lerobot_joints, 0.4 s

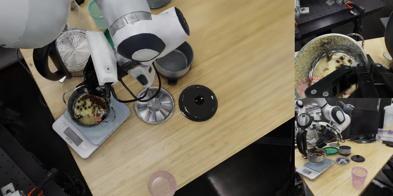R joints -2 36 -13 -102 19 85 3, 426 -37 111, -68 40 -62, 49 87 2, 9. Camera 339 -367 861, 24 22 -94, 68 -73 0
{"j1.pos": -1.8, "j2.pos": 35.9, "j3.pos": -13.2, "j4.pos": -102.3, "j5.pos": 19.3, "j6.pos": 85.3, "j7.pos": 3.3, "grip.pos": 10}

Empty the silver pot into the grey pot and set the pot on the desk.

{"j1.pos": -1.8, "j2.pos": 36.4, "j3.pos": -13.2, "j4.pos": -101.6, "j5.pos": 18.6, "j6.pos": 85.1, "j7.pos": 3.8, "grip.pos": 0}
